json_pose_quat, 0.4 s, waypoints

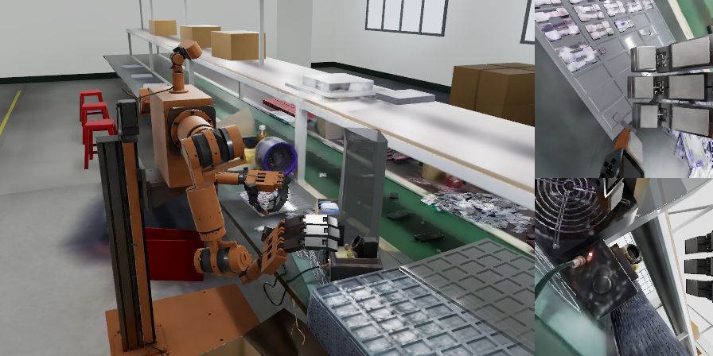R 328 -435 143, 94 -1 -33, 0 100 -2, 114, tips -129 -30 147, -226 -162 111, -205 -195 107, -177 -221 95. L 376 86 16, -9 9 -99, 95 31 -6, 13, tips -132 67 122, -113 84 113, -86 108 115, -64 133 104. Camera -330 -1656 860, 35 87 -34, 93 -37 0
{"right": {"position": [0.328, -0.435, 0.143], "rotation": [0.578, -0.005, 0.816, -0.007], "gripper": 0.114, "thumb": [-0.129, -0.030, 0.147], "index": [-0.226, -0.162, 0.111], "middle": [-0.205, -0.195, 0.107], "ring": [-0.177, -0.221, 0.095]}, "left": {"position": [0.376, 0.086, 0.016], "rotation": [0.064, -0.587, -0.807, -0.011], "gripper": 0.013, "thumb": [-0.132, 0.067, 0.122], "index": [-0.113, 0.084, 0.113], "middle": [-0.086, 0.108, 0.115], "ring": [-0.064, 0.133, 0.104]}}

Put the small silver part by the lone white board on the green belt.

{"right": {"index": [-0.226, -0.162, 0.112], "middle": [-0.204, -0.195, 0.108], "ring": [-0.176, -0.221, 0.095]}, "left": {"position": [0.365, 0.082, 0.018], "rotation": [0.063, -0.593, -0.803, -0.009], "middle": [-0.087, 0.108, 0.115]}}
